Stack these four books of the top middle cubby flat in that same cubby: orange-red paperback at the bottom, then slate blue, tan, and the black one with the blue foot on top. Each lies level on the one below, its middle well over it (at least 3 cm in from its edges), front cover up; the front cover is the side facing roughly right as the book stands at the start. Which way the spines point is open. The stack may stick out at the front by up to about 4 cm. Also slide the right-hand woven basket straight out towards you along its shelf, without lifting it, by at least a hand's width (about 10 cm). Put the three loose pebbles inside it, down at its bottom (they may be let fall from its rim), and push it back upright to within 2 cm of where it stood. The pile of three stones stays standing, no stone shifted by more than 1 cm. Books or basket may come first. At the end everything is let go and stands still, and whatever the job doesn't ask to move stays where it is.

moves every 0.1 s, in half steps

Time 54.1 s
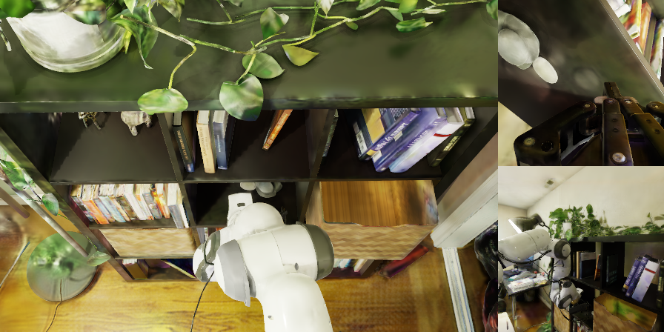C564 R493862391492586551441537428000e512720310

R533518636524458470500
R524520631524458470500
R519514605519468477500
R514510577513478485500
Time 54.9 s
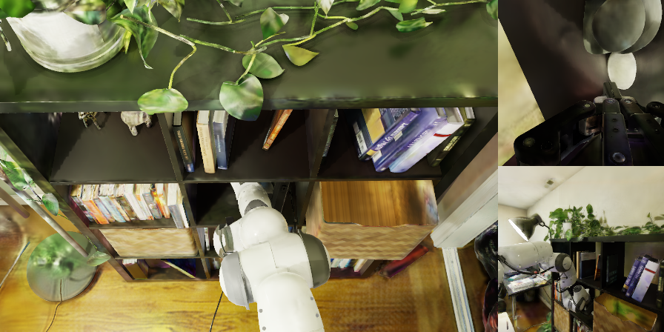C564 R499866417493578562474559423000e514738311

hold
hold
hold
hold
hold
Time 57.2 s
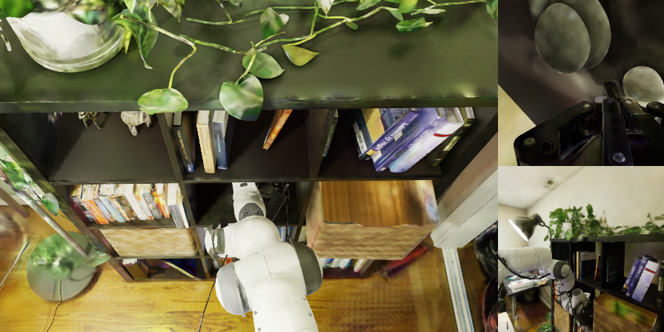C564 R497877415496581558444547431000e511748309

R487498463491542528500
R484490468490540531500
R490482471490538531500
R493464469488536534500
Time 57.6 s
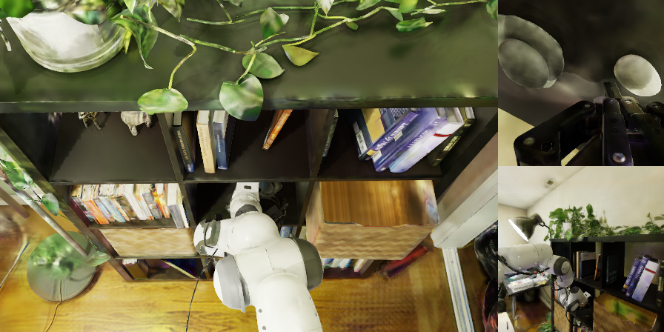C564 R494874409494584554418526450000e512740311

R493454460485534536500
R490460449483532535540
R491474443485530533540
R491496461492516518540
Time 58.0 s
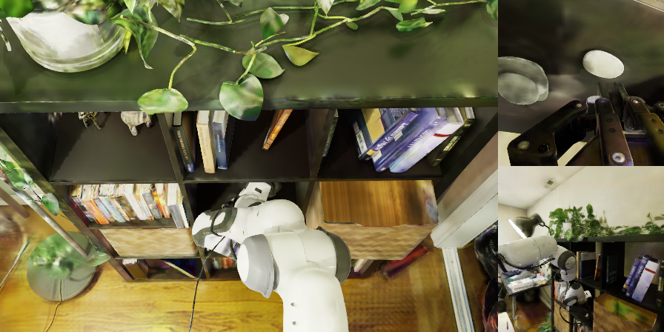C564 R492866400484587547405500468016e523728313

R496500487498504504540
R501504501499500499539
R499504501500500500529
R503502500500500500520
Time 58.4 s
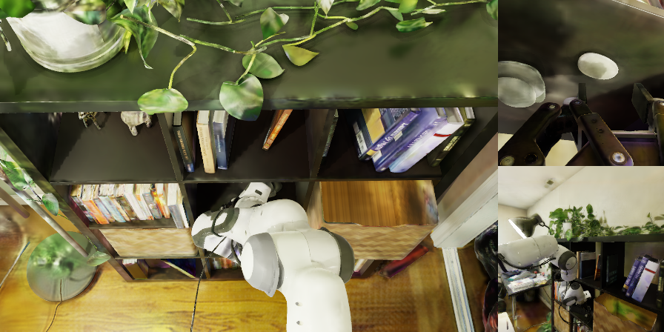C564 R491866400484587547405500468054e524728313

R503502500500500500510e494500500
hold
hold
hold
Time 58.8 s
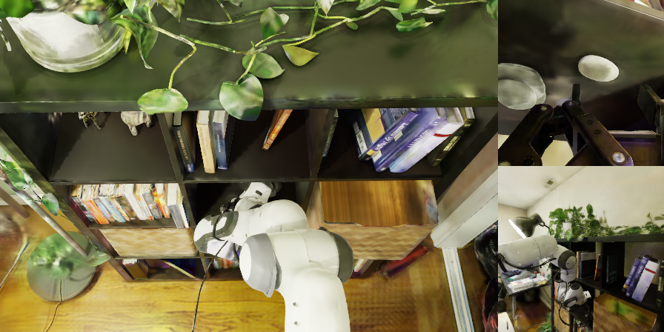C564 R491867399484587547405500468060e523728313

hold
hold
hold
hold
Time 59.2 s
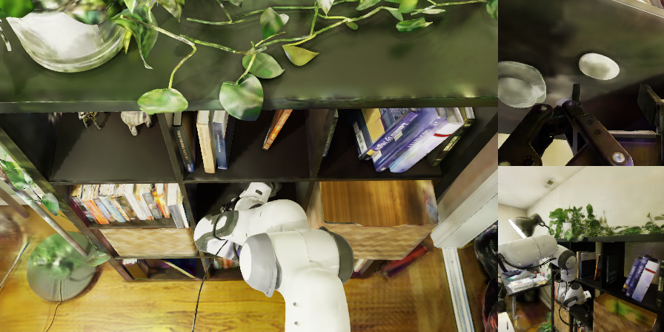C564 R491866400484587547405499468060e522728313

R500508500501518499515
R500514503503536500515
R491518505504546496513
R488518505504546499500
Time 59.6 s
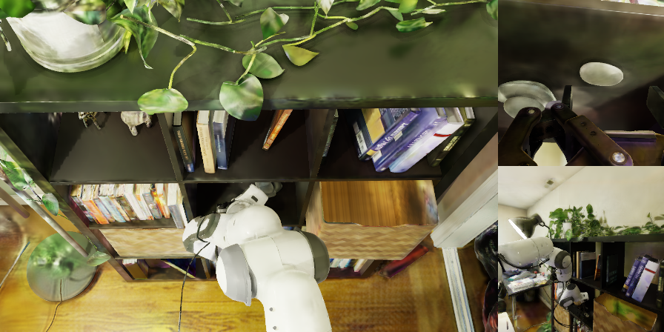C564 R491869400496586551400499493075e509732310

R500516511503546497500
R504522510503544500500
R501526521503526497500
R494534522503508497500
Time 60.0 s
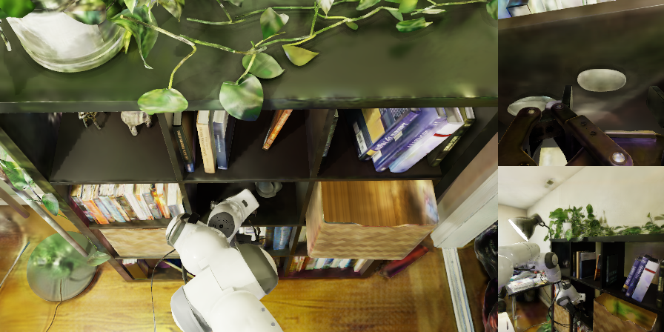C564 R490874402509585552401500517075e489741301

R513536523
R515528525e510540499
R498510515500498503460e507516502
R494504503500498500460
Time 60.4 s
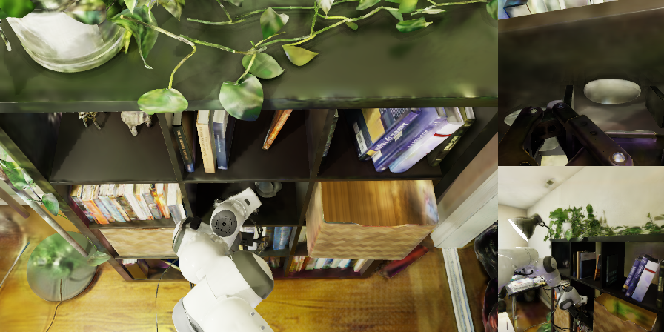C564 R492878405509585552401500517072e488748299

R499498501500500500460
R496498501500500500460
R500502497500502500460
R501502499500500500460
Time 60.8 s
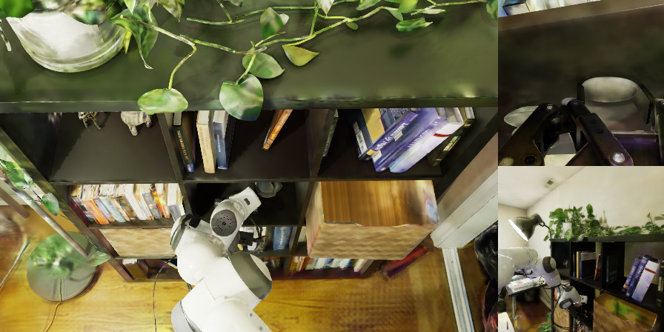C564 R492878405509585552402500517052e487748299

R499502499500500500460e507496504
hold
hold
hold
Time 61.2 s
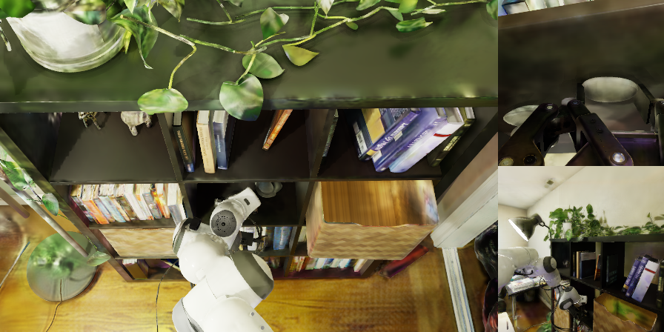C564 R492878405510585552402500517052e488748299

hold
hold
hold
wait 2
R498476489
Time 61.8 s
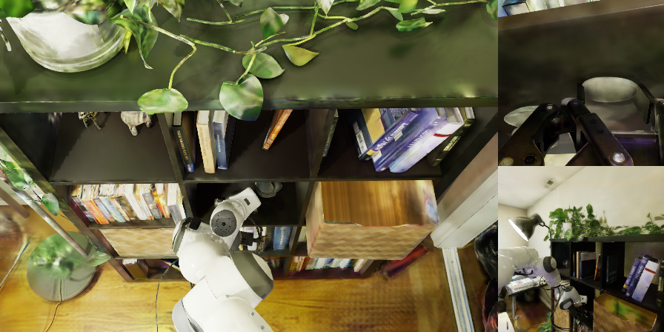C564 R492878405509585552402500518052e488746300

R495450477
R503420459499496499490
R509410448496492498490
R524404426493488498490
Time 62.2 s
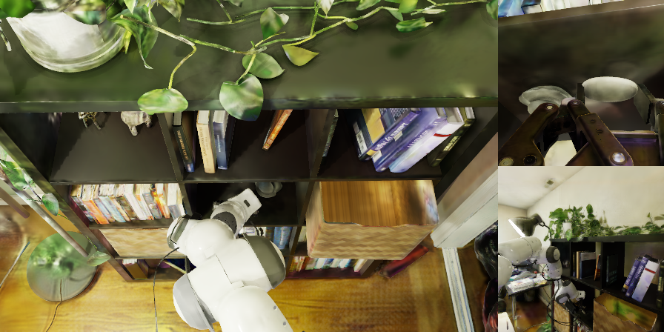C564 R492866398509586551401501515052e492730303

R528398416490484498490
R527392409490482498490
R527392412490484498490
R534388425493486498490
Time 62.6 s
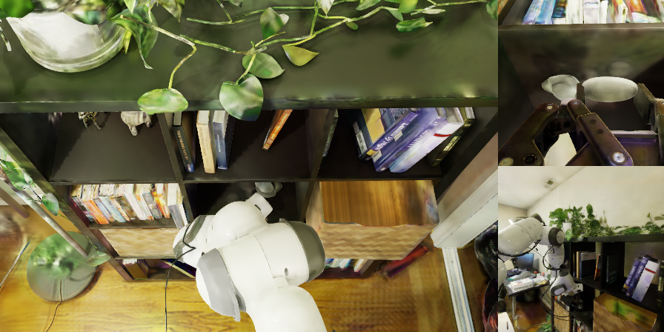C564 R498843378504590544400503502052e507698302

R543384438493488501490
R556378467493490504490
R566378485493492504490e545386417
R571380502494494503490e534402411
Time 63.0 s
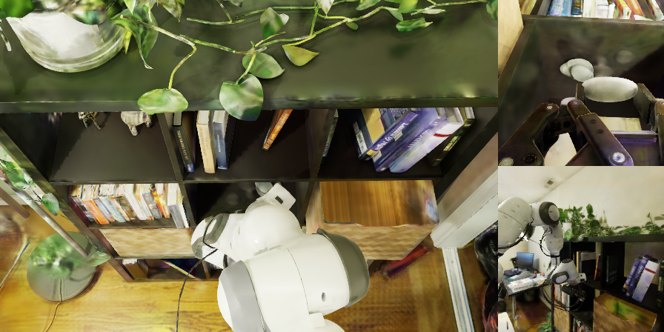C564 R510818373499592540400501495052e518674288

R568386502494496503490
R576392505496500504490
R582396509496500504490
R603418502494504500490e526460437
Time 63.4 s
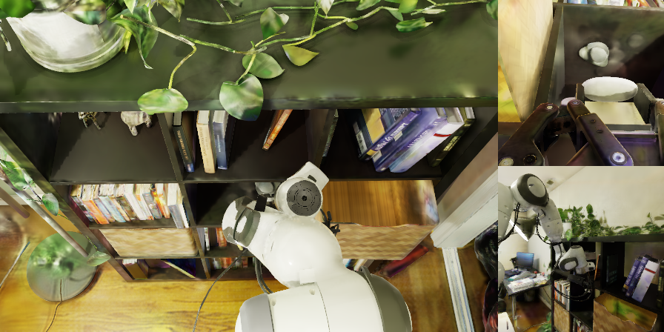C564 R527796374497593537400499495052e525660272

R619440496494510497490e527474453
R628470493497514494490
R633488493497516494490
R638498489497518494490
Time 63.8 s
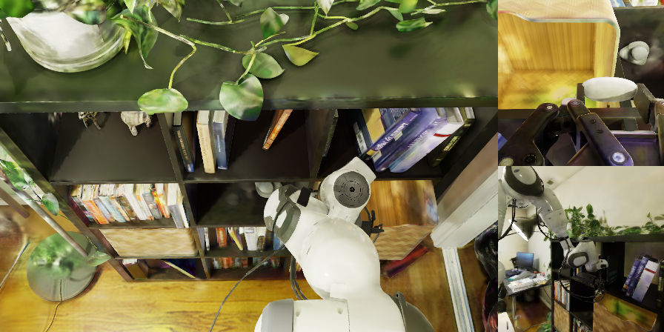C564 R553790372503594534400501505052e530658267

R633498493499518493490
R616514496499514493490
R598532496497512494490
R564550504499506496490
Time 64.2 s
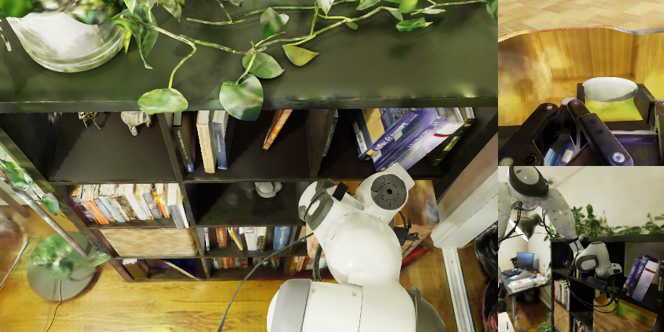C564 R576795370510594531401506514052e534660272

R539556507
R515534505501500499520
R508508506501502499520
R500488506503502500520
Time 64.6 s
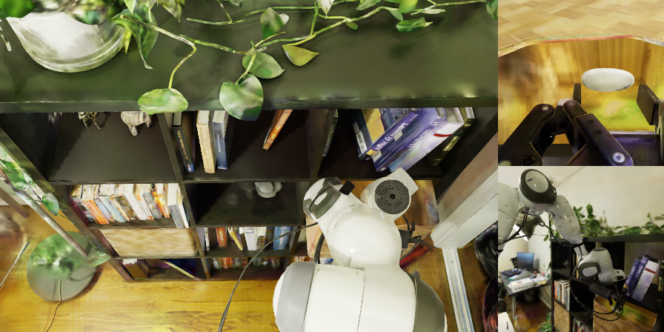C564 R580801371511594532401507515058e536664278

R500494500500500500514
R503500497
R503498500
hold
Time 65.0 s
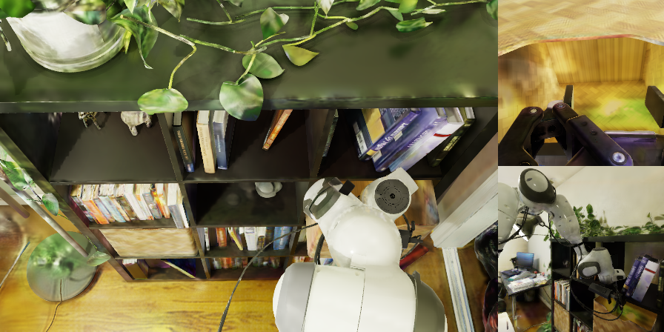C564 R579801371511594531401506515072e536664278

hold
hold
hold
hold
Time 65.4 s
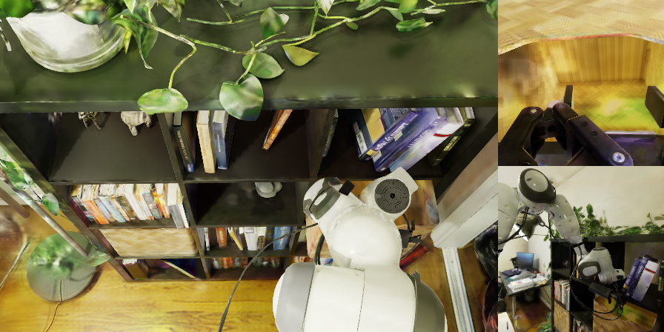C564 R579801371511594532401507515072e536664277

hold
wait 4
R509480478500488494493
R519460455498474489493
R525458424493476490494
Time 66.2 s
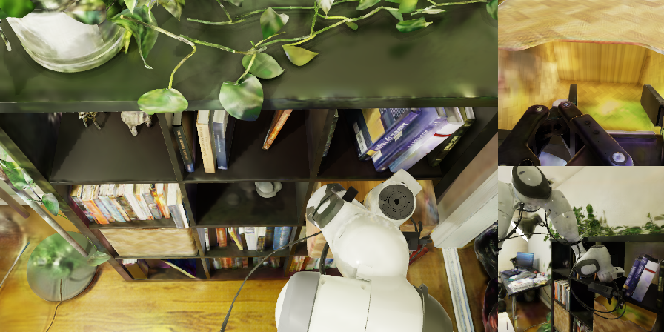C564 R581797367512594532401511505065e537661273

R524472412492484494500
R520510416493492496500
R517530421494498497500
R511562459497502500500
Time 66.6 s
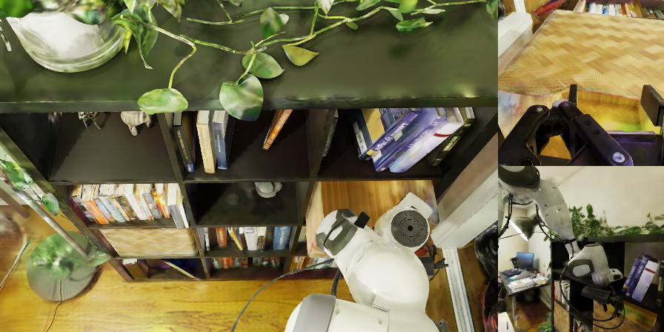C564 R586798349513595528401514498065e539657265

R504578493
R501582518501502501500
R501570521
R499532525506502500500
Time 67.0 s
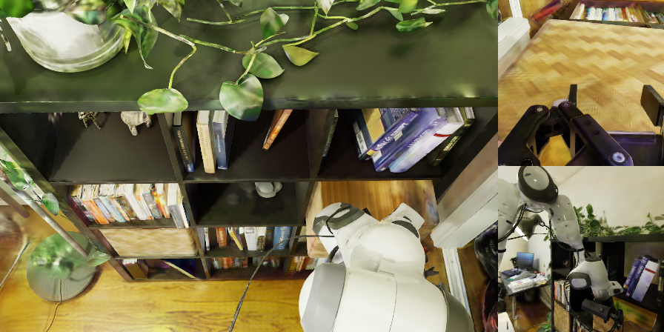C564 R586813350513595528401514500065e545664277

R500512530507500499500e529516514
R500502535507498499500
R499504537507498499500
R500504552511500498500
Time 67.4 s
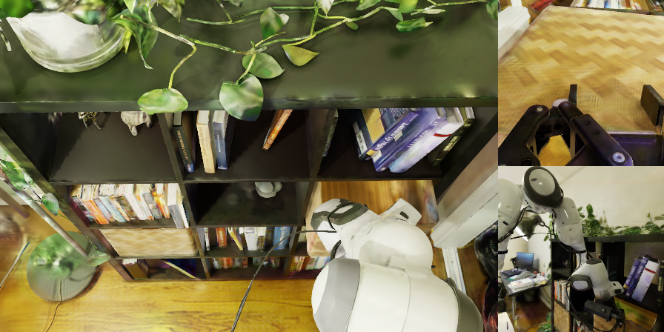C564 R586813357514593533401515500065e550667279

R500502571513498496500
R499502581516498496500
R499502578516498496500
R500502574516498496500
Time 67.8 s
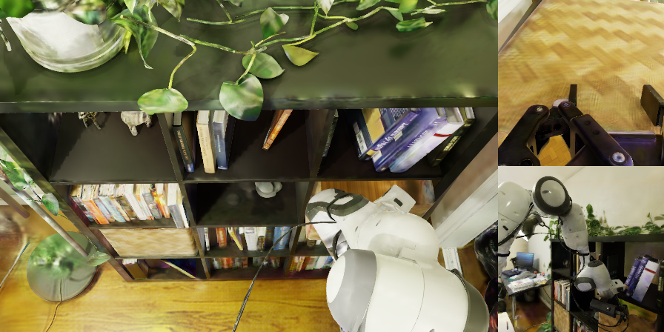C564 R585813371517589542402518500065e556673284

R502504572514496498500
R499502569514498498500
R499502561511498498500
R500502547509500497500
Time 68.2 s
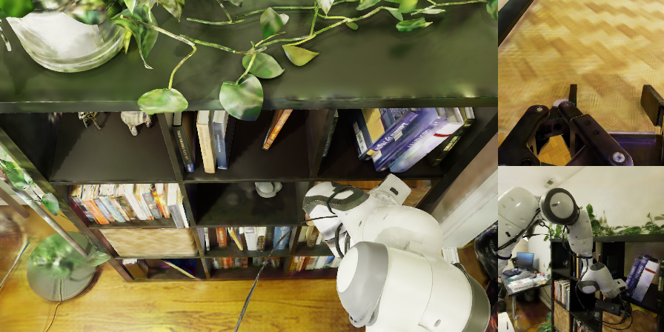C564 R586814381518585549402520500065e560679288

R499498542506500500500
R499500523
R501500510
hold
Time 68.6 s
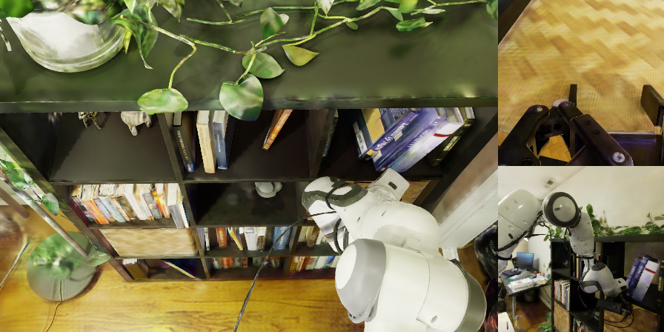C564 R585814386518584551402520500065e560680289

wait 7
R495486474
R490472449499498501500
R443460436491494511472
R397458445485490522472
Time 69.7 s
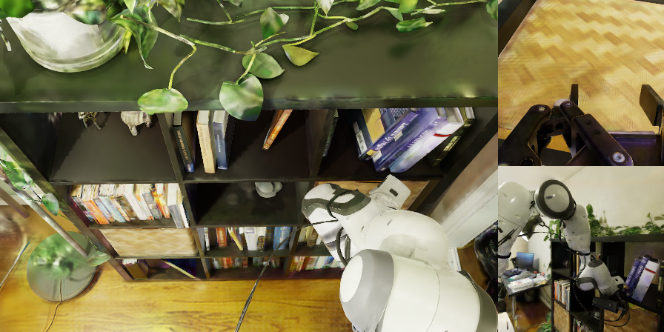C564 R578809378512587548401515497058e558674282

R361456463481486526475
R363458461479484522485
R371458459477474513495
R373454460479466506500
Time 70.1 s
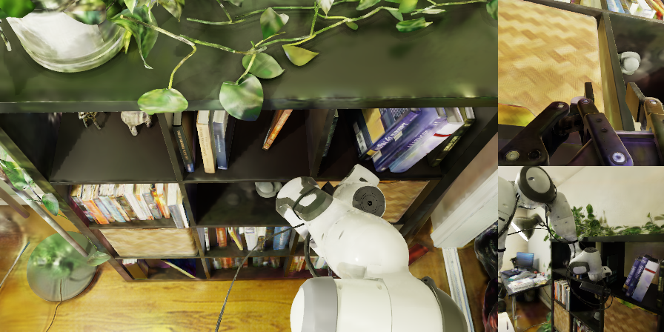C564 R553801373494592538402501482037e542662274

R384450455479454492500
R395448455478444479500
R428452461483440464500
R454456469486436456500
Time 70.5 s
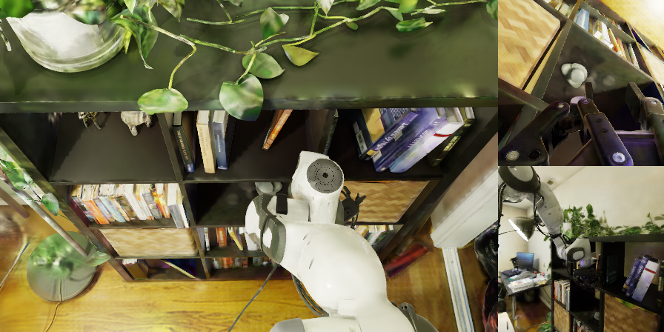C564 R529789365497598520422511438037e532655261

R485464487495438447500
R494462503501440445500
R506460524508442444500
R515462530509442442500
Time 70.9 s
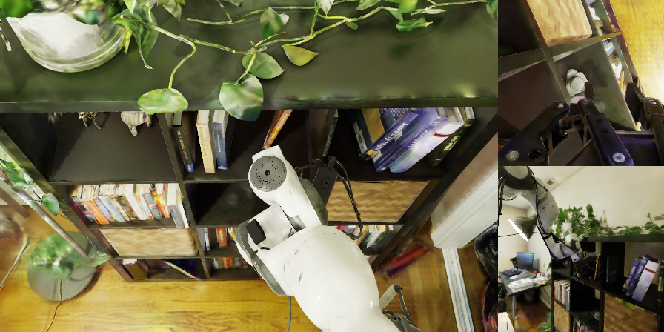C564 R527780368525593527468534412037e530653257

R511460539515442442500
R503460538516440444500
R490460542517440448500
R486460546517440448500
